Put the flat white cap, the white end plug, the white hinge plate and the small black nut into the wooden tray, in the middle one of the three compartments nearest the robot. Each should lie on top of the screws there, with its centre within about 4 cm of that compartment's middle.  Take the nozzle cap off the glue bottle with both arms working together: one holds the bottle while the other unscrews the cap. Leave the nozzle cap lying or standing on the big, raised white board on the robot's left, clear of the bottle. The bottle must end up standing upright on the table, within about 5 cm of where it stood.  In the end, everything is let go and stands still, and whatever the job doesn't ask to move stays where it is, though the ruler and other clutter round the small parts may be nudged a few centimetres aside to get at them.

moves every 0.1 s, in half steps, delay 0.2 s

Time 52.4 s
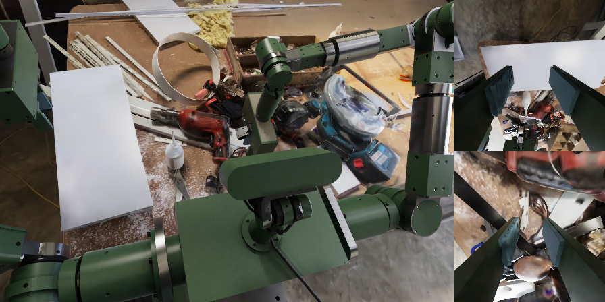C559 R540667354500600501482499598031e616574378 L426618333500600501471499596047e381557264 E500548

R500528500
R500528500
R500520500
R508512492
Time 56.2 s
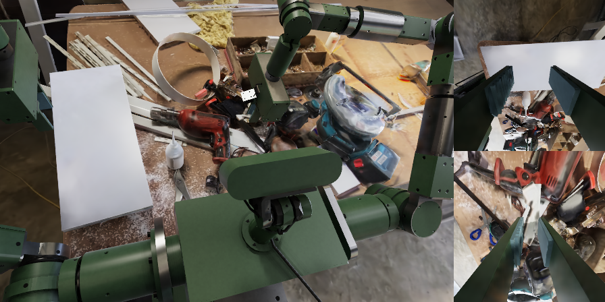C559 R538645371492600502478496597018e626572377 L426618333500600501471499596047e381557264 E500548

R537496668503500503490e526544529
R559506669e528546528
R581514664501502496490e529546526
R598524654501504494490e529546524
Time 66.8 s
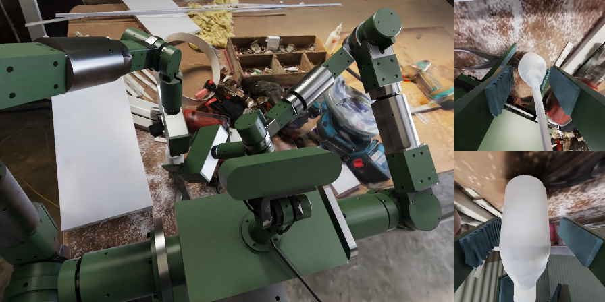C559 R484672346427564523469499405074e590589383 L486658346499600500470500596047e446542287 E500548

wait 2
R501500502 L501498502
R501500504 L503498505
R501498504 L505500505
R503498505 L505500505
R503500505 L503500505
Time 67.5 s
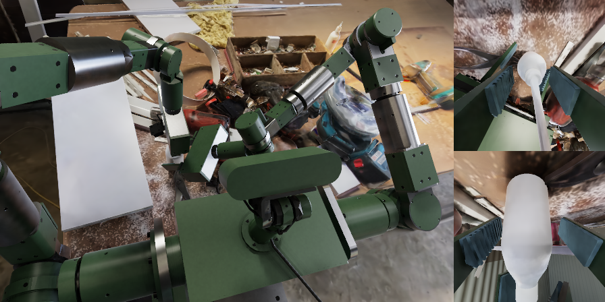C559 R484671347427564523469499405074e591589383 L487658347500600500470500596047e446542288 E500548

R501500504502498500460 L501498502502500500460
R500500502502498500460 L500498500500500500460
R500500500500500500460 L500500500500500500469
R500500500500500500460 L501500502500500500483
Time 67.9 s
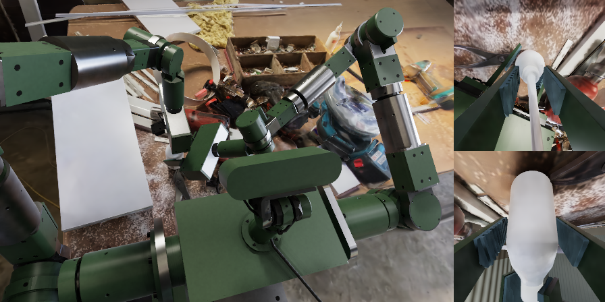C559 R484671348427564524469500405053e591589384 L487659347500600500470500596025e447542289 E500548

R500500500500500500460 L500498500500500500483
R500498500500500500460 L500498500500500500483
R500498500 L500500500500454500490
L500500500500406500490
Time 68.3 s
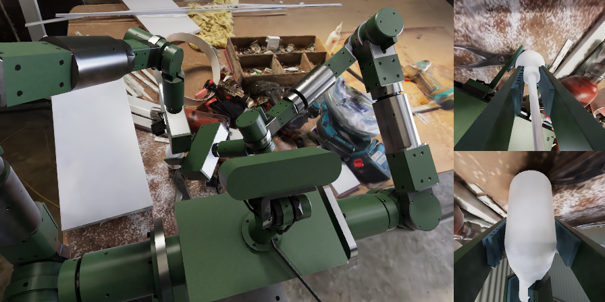C559 R484671348427564523470500405049e591589384 L487659347500600500470500595018e448542288 E500548

L500500500500394500490
L500500500500394500490
L500498500500394500490
L500498500500394502490
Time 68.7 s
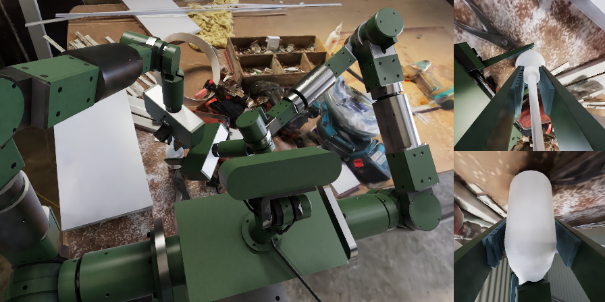C559 R484671348427564523470500405049e591589384 L487659348500600500418500558018e460542282 E500548

L502498500500424502490
L502496500502456500490e503500495
L502496500502462500490e483494502
L502496499498464500490
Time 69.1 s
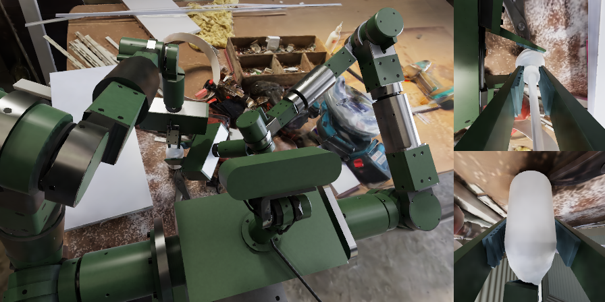C559 R484671348427564524470500405049e591589384 L487658348499600501400499496018e475545275 E500548

L500496500498464500490
L500496498500464498490
L502494499500464498490e495496497
L502494500500464500490e487494503
